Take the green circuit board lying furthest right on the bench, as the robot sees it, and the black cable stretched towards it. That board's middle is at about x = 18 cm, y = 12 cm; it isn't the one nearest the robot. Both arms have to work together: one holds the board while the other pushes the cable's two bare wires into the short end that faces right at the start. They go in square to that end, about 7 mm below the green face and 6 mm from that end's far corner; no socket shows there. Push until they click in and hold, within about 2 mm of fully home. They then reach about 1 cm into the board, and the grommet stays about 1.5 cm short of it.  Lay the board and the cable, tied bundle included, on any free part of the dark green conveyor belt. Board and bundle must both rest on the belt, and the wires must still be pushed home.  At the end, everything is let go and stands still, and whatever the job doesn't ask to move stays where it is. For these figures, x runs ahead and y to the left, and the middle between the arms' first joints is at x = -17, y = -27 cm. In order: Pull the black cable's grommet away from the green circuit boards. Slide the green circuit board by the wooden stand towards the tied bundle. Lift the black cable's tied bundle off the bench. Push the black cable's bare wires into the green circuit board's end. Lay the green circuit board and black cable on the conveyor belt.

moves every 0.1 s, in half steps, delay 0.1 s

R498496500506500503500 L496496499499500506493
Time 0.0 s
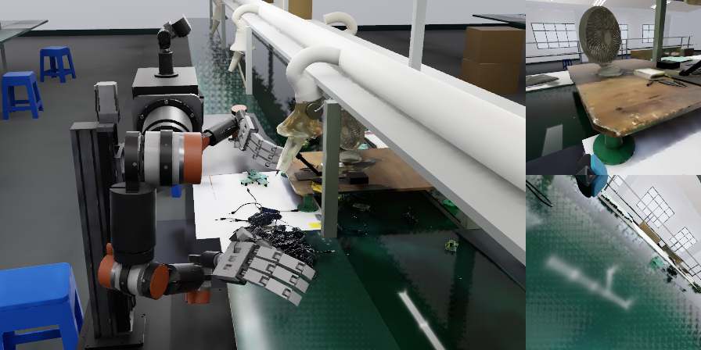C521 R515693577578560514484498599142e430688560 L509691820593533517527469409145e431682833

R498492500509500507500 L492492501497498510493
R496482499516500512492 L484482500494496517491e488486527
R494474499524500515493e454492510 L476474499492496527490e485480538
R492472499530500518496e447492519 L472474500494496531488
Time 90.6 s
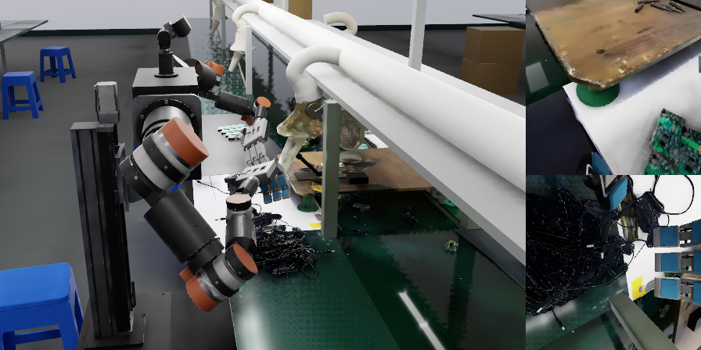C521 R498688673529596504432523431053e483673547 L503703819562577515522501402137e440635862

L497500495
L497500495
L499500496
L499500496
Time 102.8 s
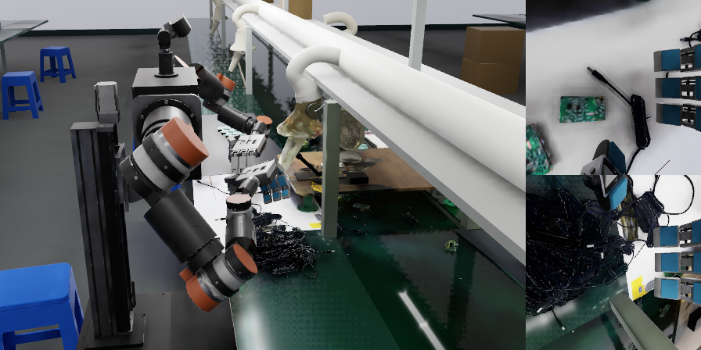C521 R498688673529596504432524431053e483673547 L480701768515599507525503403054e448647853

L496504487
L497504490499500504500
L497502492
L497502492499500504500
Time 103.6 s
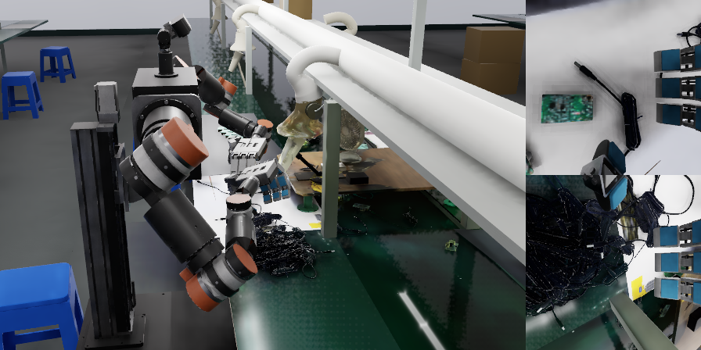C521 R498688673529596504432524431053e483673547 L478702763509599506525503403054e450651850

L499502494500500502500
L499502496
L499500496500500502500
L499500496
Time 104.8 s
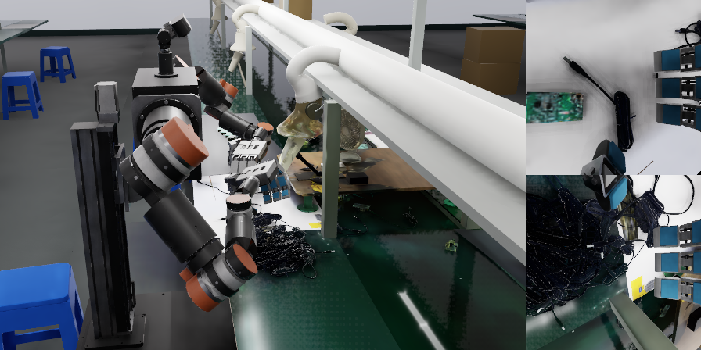C521 R498688673529596504432524431053e483673547 L477703761505600505526504403054e450652848

hold
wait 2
L500506500498502502493
L498512500498502502493
L500510498
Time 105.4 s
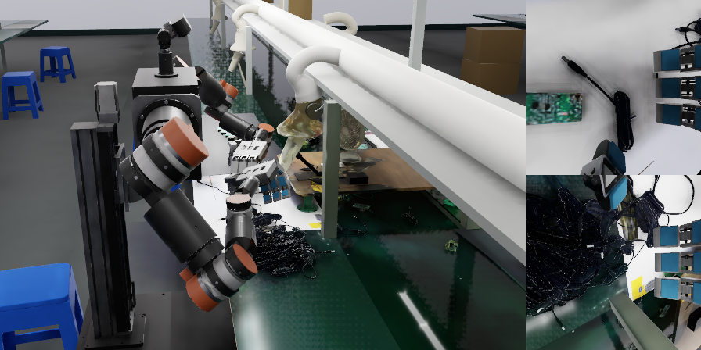C521 R498688673529596504432524431053e483673547 L477704760504600504525503403050e451653847

L500508498500502500495
L500510498498502500495
L500510498
L498510500
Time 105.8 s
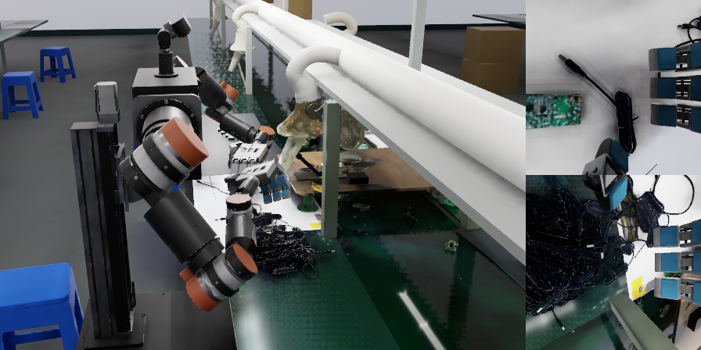C521 R498688673529596504432524431053e483673547 L477706760504600503524502403041e451654846

L498508500500502500500
L500508500
L500506498
L500506498500500500495
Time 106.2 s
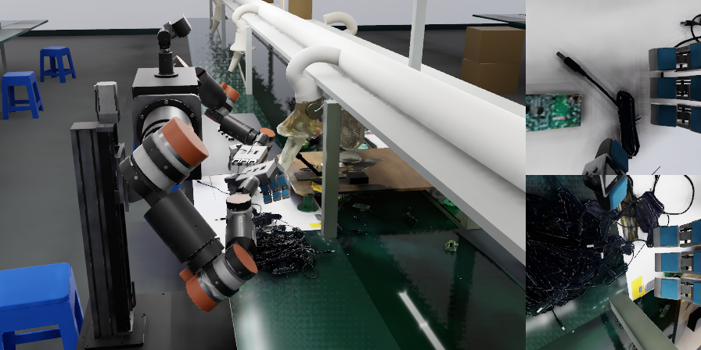C521 R498688673529596504432524431053e483673547 L477708760504600503523502403041e451655845

L500506500498502500495
L500504500
L500504500
L500506500
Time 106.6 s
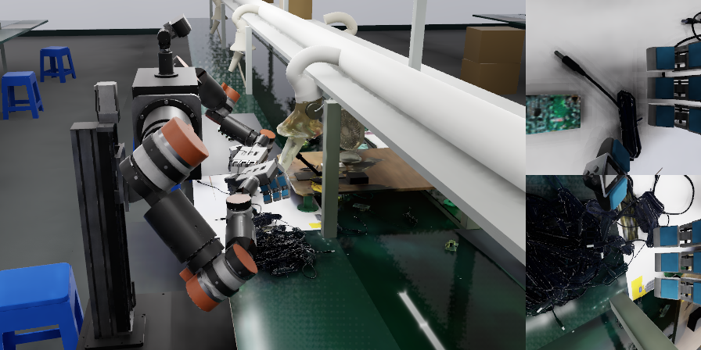C521 R498688673529596504432524431053e483673547 L477709760504600502522501403035e452656845

L500506500
L500504500
L500504500
L500504498
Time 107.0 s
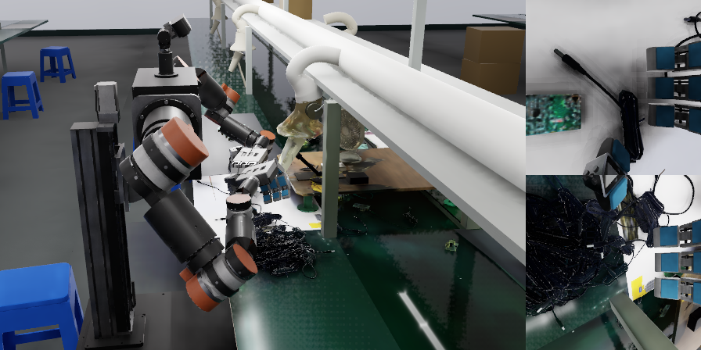C521 R498688673529596504432524431053e483673547 L477710760504600502522501403036e452656844

L500504498
L500504500
L500504500
L500504500
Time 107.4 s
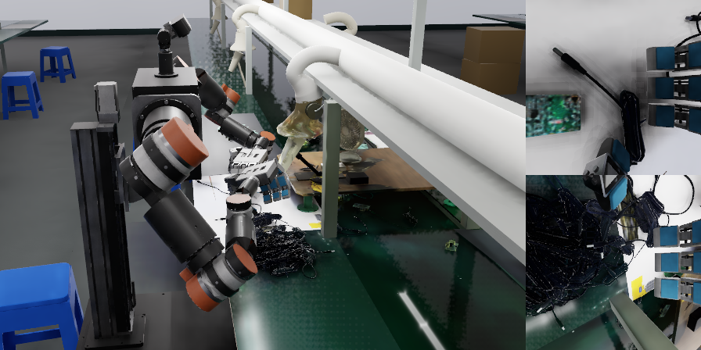C521 R498688673529596504432524431053e483673547 L477711760504600502522501403036e452657844

hold
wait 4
L500502500
L500504500
L500504500
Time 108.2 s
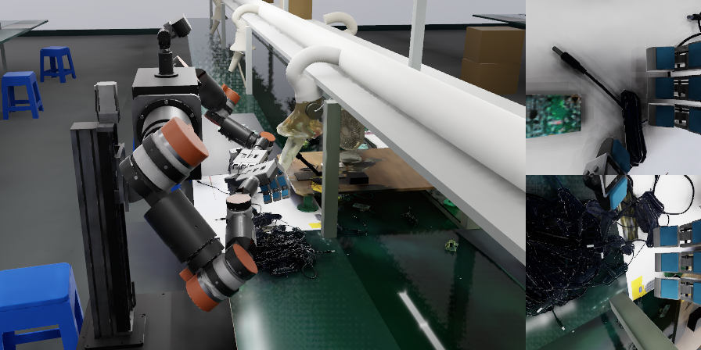C521 R498688673529596504432524431053e483673547 L477712760504600502522501403036e451657844

L500504500
L500504500
L500504500
L500504500
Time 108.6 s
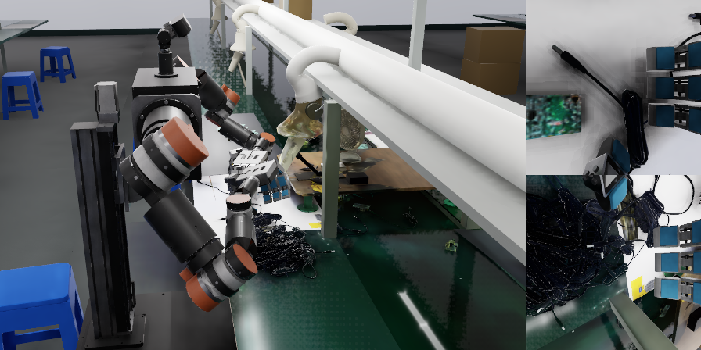C521 R498688673529596504432524431053e483673547 L477712760504600502522501403036e451657843

L500504500
L500504500
L500504500500500500486
L500502500500500500486
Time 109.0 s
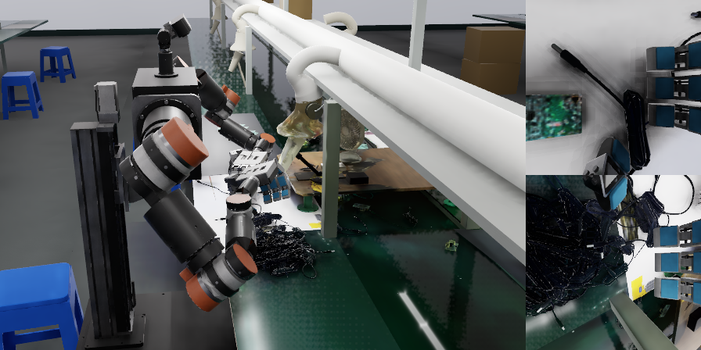C521 R498688673529596504432524431053e483673547 L477713760504600502522501403029e451658843

hold
hold
hold
hold
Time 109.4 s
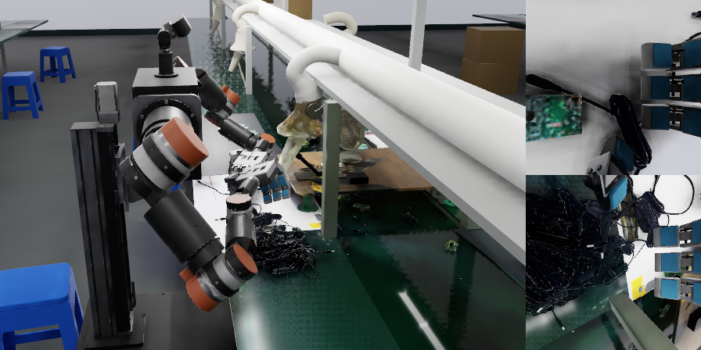C521 R498688673529596504432524431053e483673547 L477713760504600502522501403020e451658843

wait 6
L500502500
L500504500
L500504500
L500504500
L500504500
L500502500500500500486
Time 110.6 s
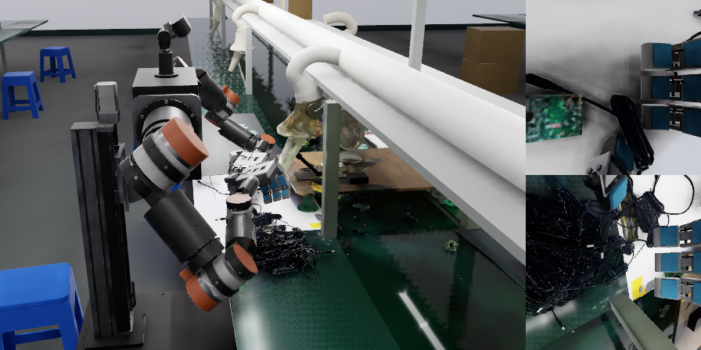C521 R498688673529596504432524431053e483673547 L477714760504600502522501403020e451658843

L500502500500500500486
hold
L500500500500500500505
hold
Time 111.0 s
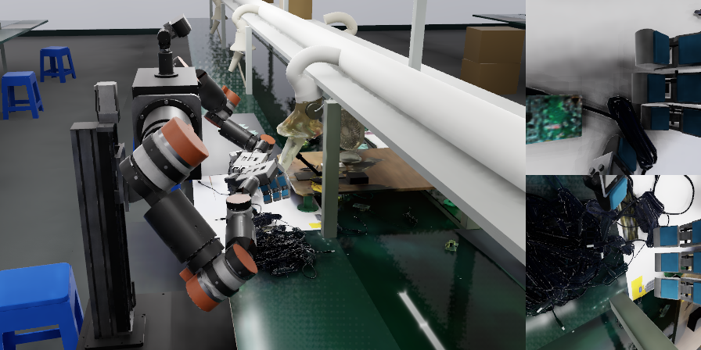C521 R498688673529596504432524431053e483673547 L477714760504600502522501403007e452658843

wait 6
R498500502501496496500 L501498494
R496500501499492490500 L501498490
R494500501498488486500 L502496482
R490500503498484484500 L504492474
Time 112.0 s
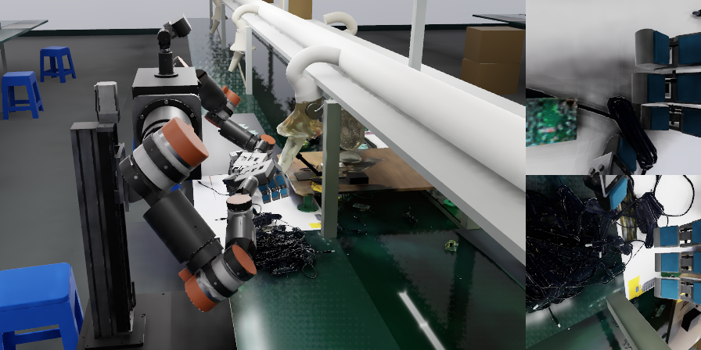C521 R497688673532595504434526429054e482673547 L477714759504600502522501403007e452658842

R492500503498486484500 L504492474
R492502501500488486505 L503488478500498498500
R492502501500488488500 L503482480
R494502501498490488500e492506503 L501480480500496500500
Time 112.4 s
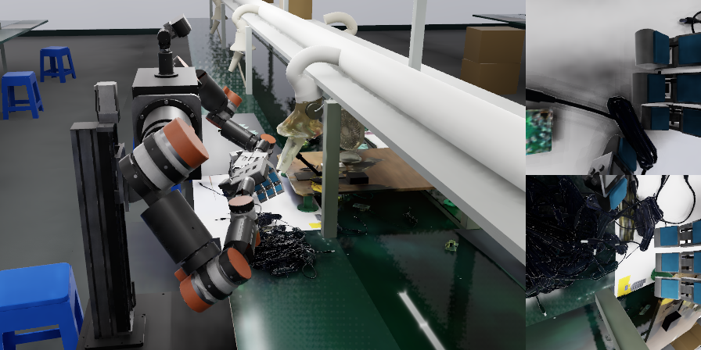C521 R495688673543590508446532422054e480675547 L478712754505600502523501403007e453659841

R494500501498488486500 L503482480
R496500501499490490500 L502486486
R496502501499494494500 L502484488498496498500
R496502501499492492500 L502478488498494498500
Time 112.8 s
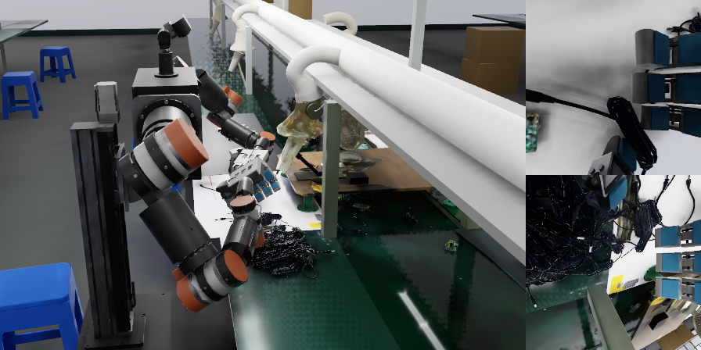C521 R494688674550586510455536418056e477677548 L479708750505600502526501403007e454658841

R494502501499490490500 L500476488498494500500
R494502499499492492500 L502476486498494500500
R494502499499492492500 L502476486500494500500
R494502501499492490500 L502474488500494498500
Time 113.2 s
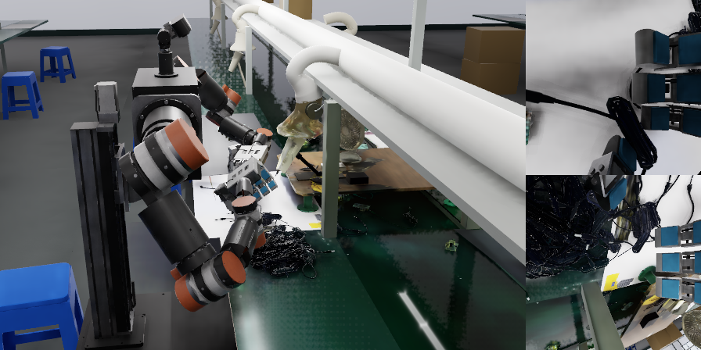C521 R493688674555583513463538415056e476678549 L479703747505600502530500405007e453657843

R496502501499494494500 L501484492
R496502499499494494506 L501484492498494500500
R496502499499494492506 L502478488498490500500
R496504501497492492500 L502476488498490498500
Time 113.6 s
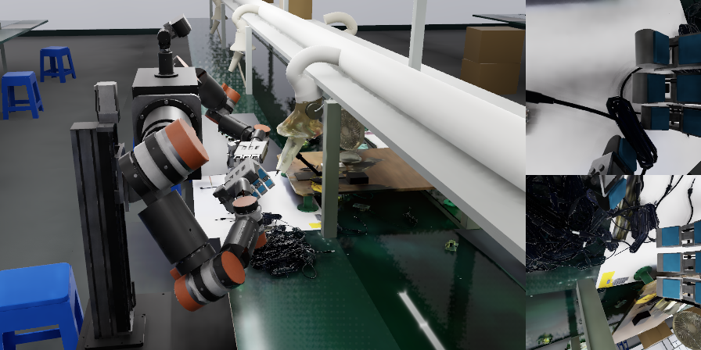C521 R492688674558580516469540414059e476678549 L479699744506600501535499406006e452656844

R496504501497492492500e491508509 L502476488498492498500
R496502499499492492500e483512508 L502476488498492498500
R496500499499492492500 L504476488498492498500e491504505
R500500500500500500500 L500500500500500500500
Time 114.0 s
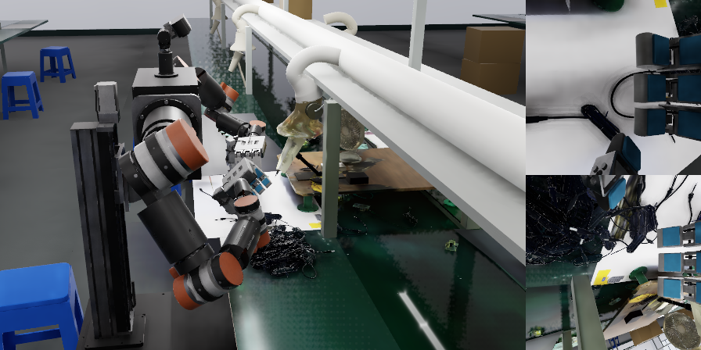C521 R491688675562577518475541412061e475679550 L480694742507600501540498409004e451655846

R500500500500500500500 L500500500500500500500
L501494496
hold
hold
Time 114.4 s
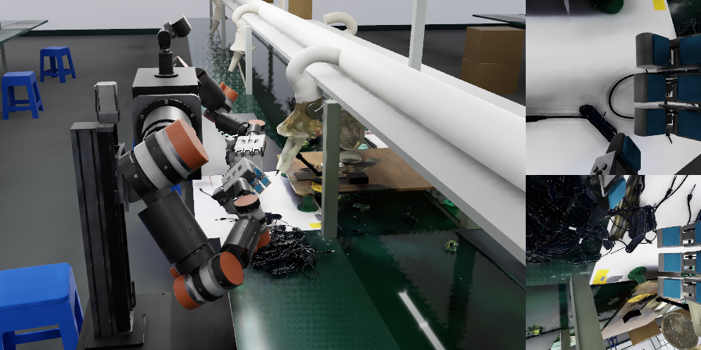C521 R491687675562576519476541412061e475679550 L480693741507600500542497409004e450656846

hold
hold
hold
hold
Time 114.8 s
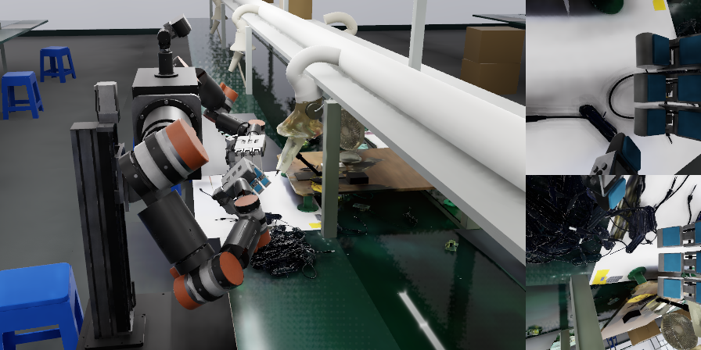C521 R491688675562576519477541412061e475679550 L480693741507600501542497409004e450656846

L499504504502496498506
L499510506502492498506
L497518508505488497517
L497522510506484497515
L497520510506484497507
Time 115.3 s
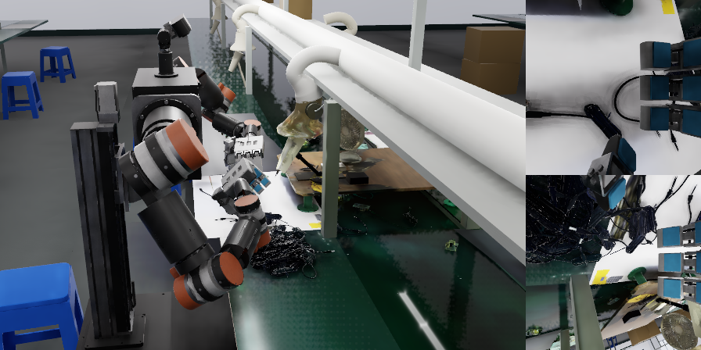C521 R491688675562576519477541412061e475679550 L480696743509599504548499412019e446656848

L497518508505488497513
L497516508502492498513
L497516506502492498506
L497514506504492499500
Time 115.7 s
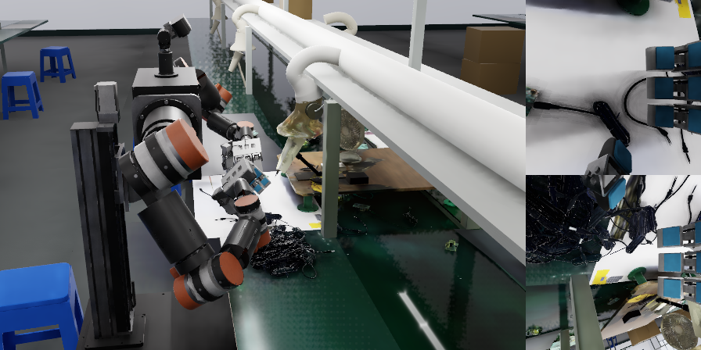C521 R491688675562576519477541412061e475679550 L479699744511599508556500417033e442656851

L497512506504494499500
L499508504
L500508502
L500510502
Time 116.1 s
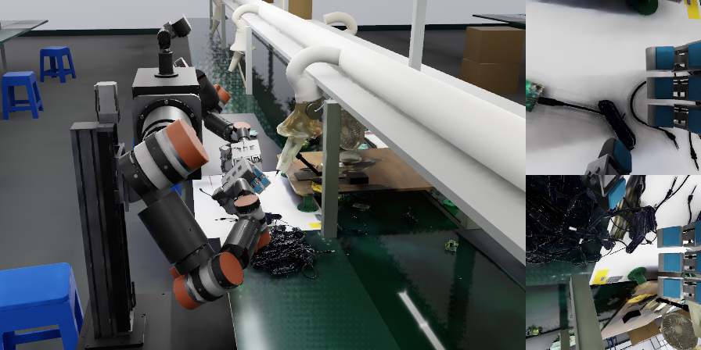C521 R491688675562576519477541412061e475679550 L479702745512599510559502419034e440656852

L500510502500498500500
L500508502
L500506500
L500506500e504494503
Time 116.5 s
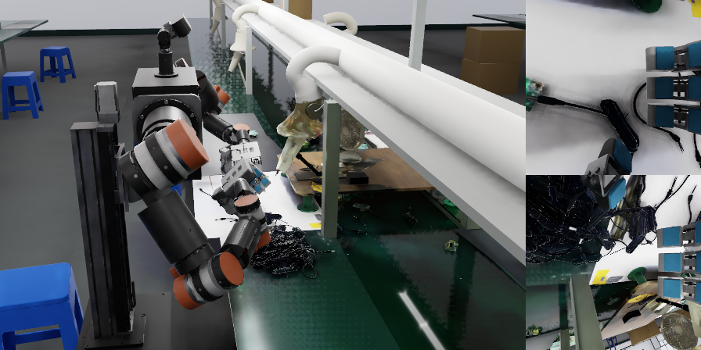C521 R491688675562576519477541412061e475679550 L479703745512599510559502419034e439657852

L500506502e501492504
L500506502
L500506502
L500506502500498500500
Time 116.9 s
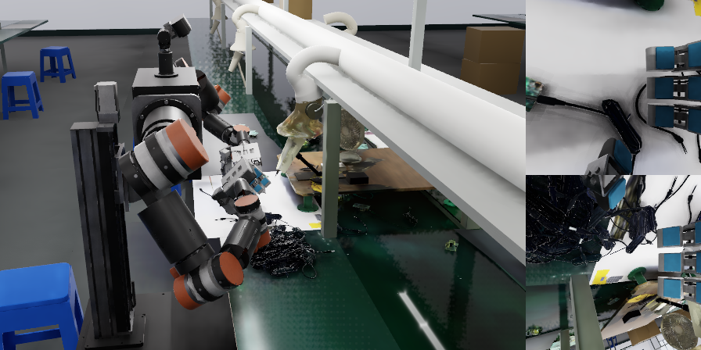C521 R491688675562576519477541412061e475679550 L479705746512599510559502419034e439657852

L500504500
L500502500
L500504500
L500504500
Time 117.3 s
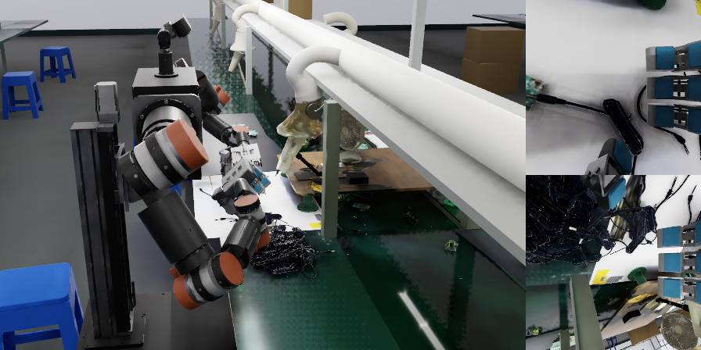C521 R491688675562576519477541412061e475679550 L479706746512599511560502420034e438657852

L500504502500500500505
L500504502
L500506500
L500506500
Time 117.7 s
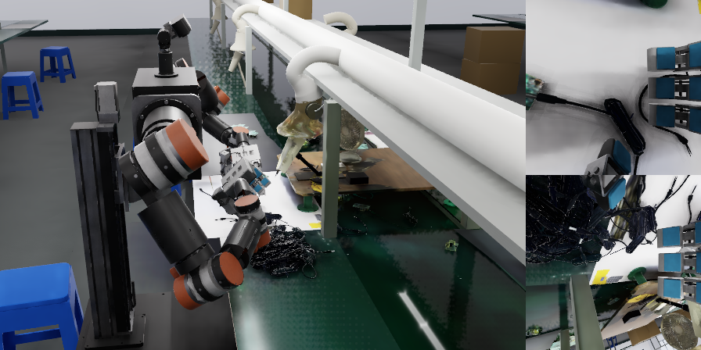C521 R491688675562576519477541412061e475679550 L479706746512599511560502420037e438657852

hold
Le506492503
Le506492503
hold
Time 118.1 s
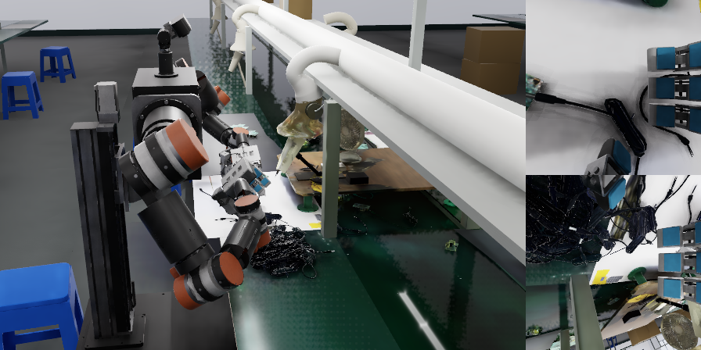C521 R491688675562576519477541412061e475679550 L479707746512599511560501420037e438657852

hold
hold
hold
hold
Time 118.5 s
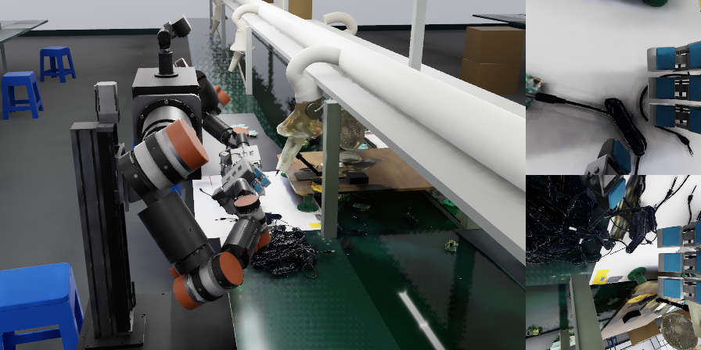C521 R491688675562576519477541412061e475679550 L479707746512599511560502420037e438657852

hold
L500506502
L500510502
L500508500
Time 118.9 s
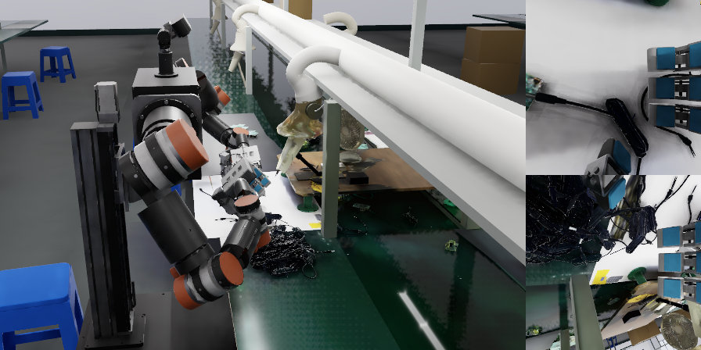C521 R491688675562576519477541412061e475679550 L479707746512599511560501420037e438657852

L498508500500500500491
L498508500500500500491
L500506500
L500506500
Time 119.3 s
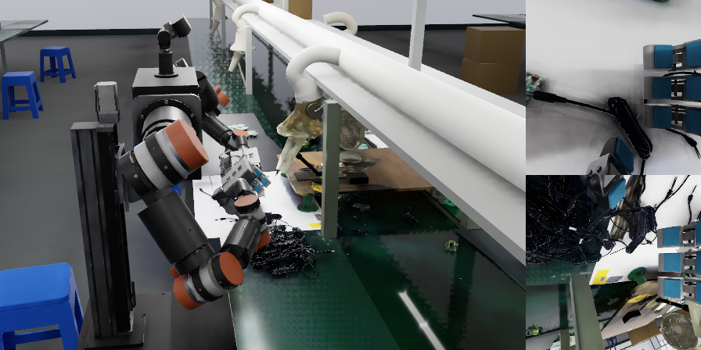C521 R491688675562576519477541412061e475679550 L479709746512599511560502420026e438658851

L500506500
L500504500
L498504500
L498504500
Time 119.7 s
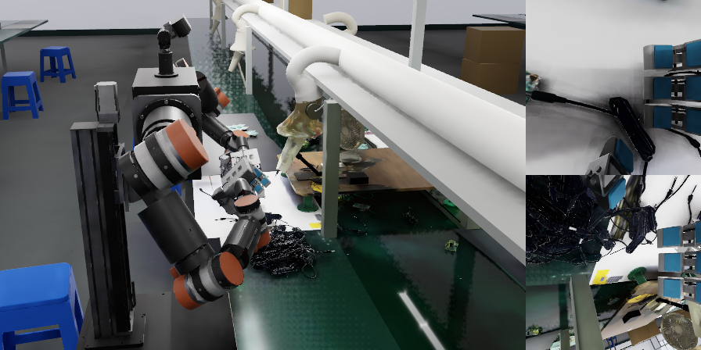C521 R491688675562576519477541412061e475679550 L479710746512599511560502420027e438659851

L500504500
L500504500
L500504500
L500504500
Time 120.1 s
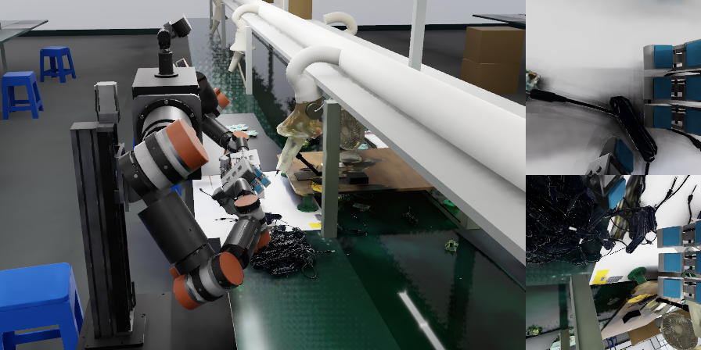C521 R491688675562576519477541412061e475679550 L479711746512599511560502420027e437659851

L500504500
L500506500
L500506500
L498504500500498500496
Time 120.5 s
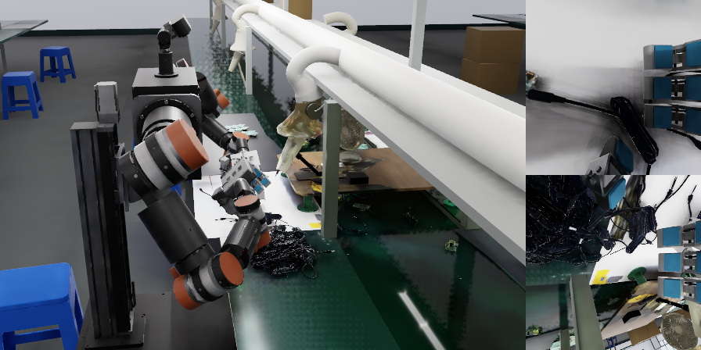C521 R491688675562576519477541412061e475679550 L479712746512599511560501420027e437660851

hold
Le508492503
Le510492503
hold
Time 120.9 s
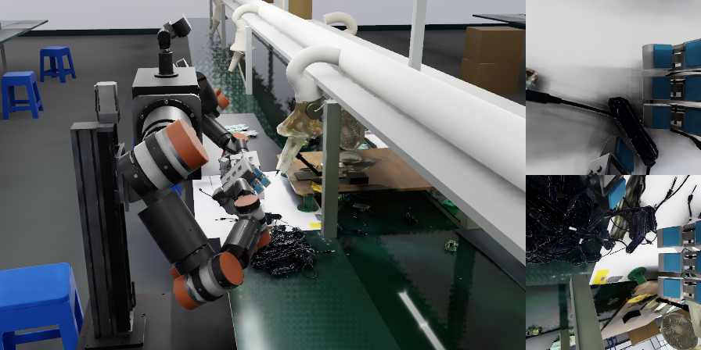C521 R491688675562576519477541412061e475679550 L479713746512599511561501420024e437659851

hold
hold
L500502500
L502504500
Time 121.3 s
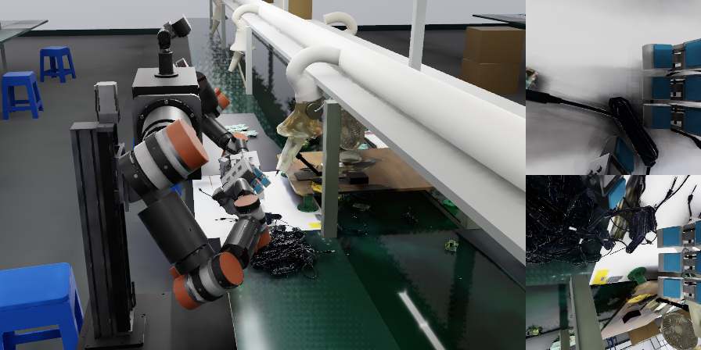C521 R491688675562576519477541412061e475679550 L478713746512599511561501420024e437659851

hold
L500502500
L500504500
L500504500
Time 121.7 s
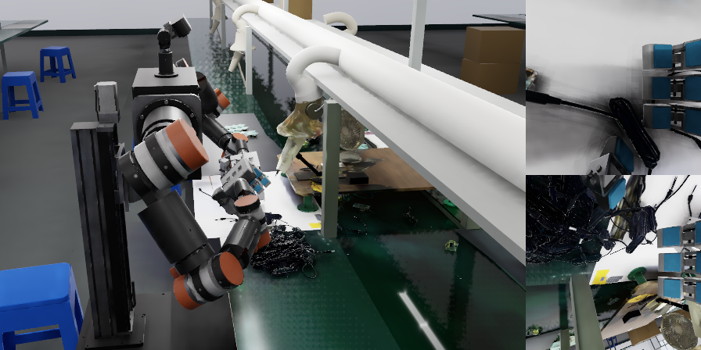C521 R491688675562576519477541412061e475679550 L479713746512599511561501420024e437659851

L500504500
L500500500
L500500500
L500500500
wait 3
L500498500
hold
L500498502
L499498504
hold
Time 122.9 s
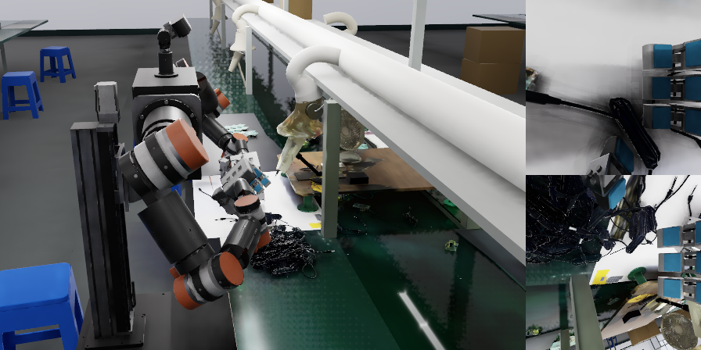C521 R491688675562576519477541412061e475679550 L479713747512599511561501420024e437659851

L502500502
L501500504
hold
hold
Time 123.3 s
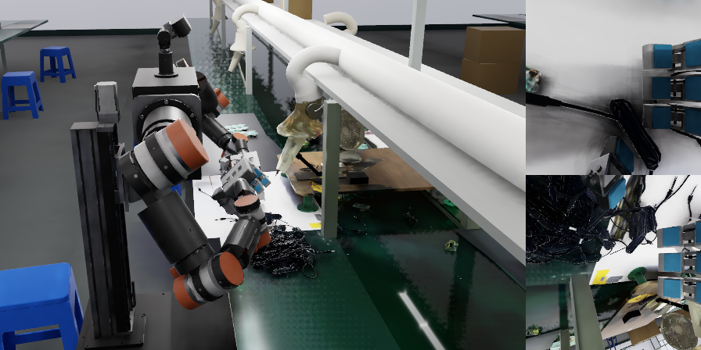C521 R491688675562576519477541412061e475679550 L479713747512599511561501420024e437659851

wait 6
L500502500
hold
L500504500
L500504500
L500500500
hold
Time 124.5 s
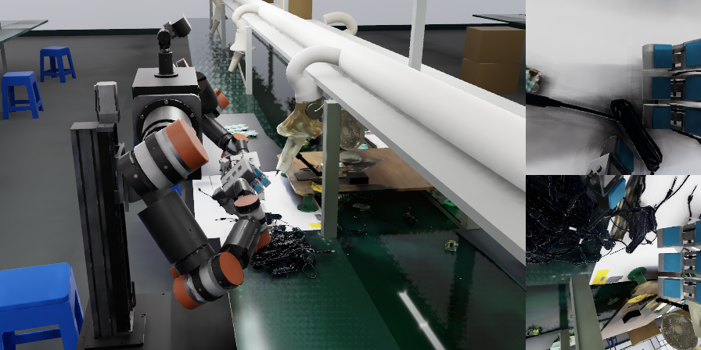C521 R491688675562576519477541412061e475679550 L479714747512599511561501420024e436659851

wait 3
L500500500496500499500
L500500500492502497500
L500500502492502499500
L500500502490502499500
L500500502490502497500
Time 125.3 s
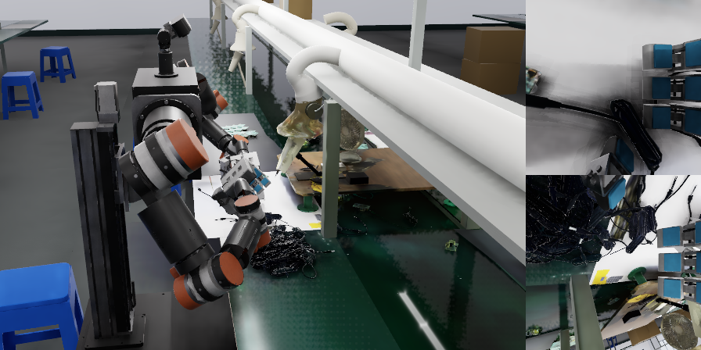C521 R491688675562576519477541412061e475679550 L479714748513599506559497420024e435661851

L500500500492500499500
hold
hold
Le490510497
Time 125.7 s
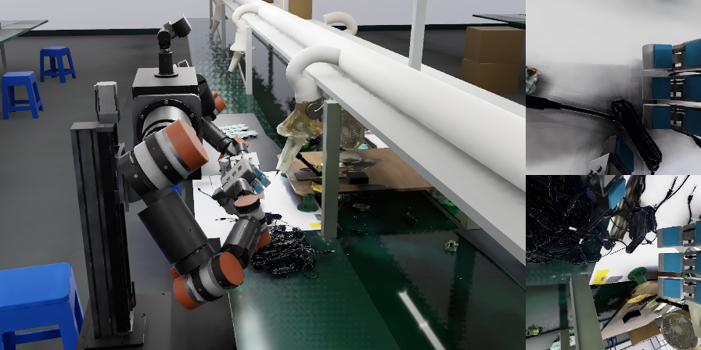C521 R491688675562576519477541412061e475679550 L479714748514599502559493420024e433662850

Le490510497
hold
hold
L500502502
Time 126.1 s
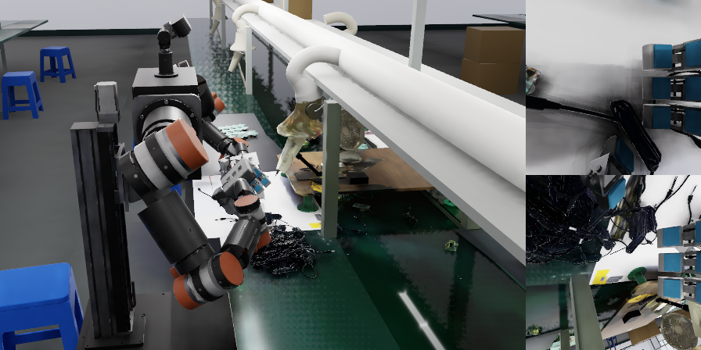C521 R491688675562576519477541412061e475679550 L479714748514599501559493420024e432663850

hold
L500502500
L500502500
L500504500
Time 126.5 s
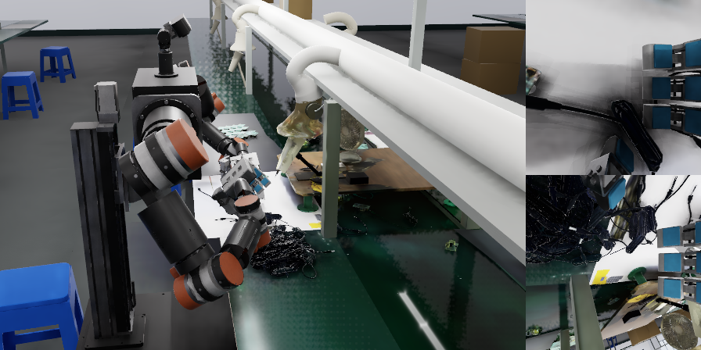C521 R491688675562576519477541412061e475679550 L479714748514599501559493420024e432663850

L500504500
L500500500
hold
L500500500
hold
L498500500500500500495
L498500500500500500495
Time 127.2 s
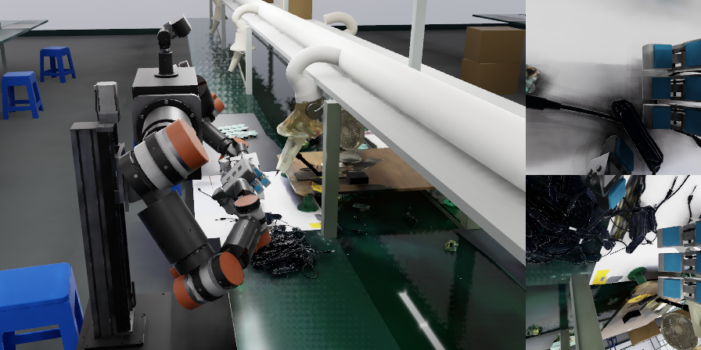C521 R491688675562576519477541412061e475679550 L479714748514599501559493420022e432664850

L500498500
hold
hold
hold
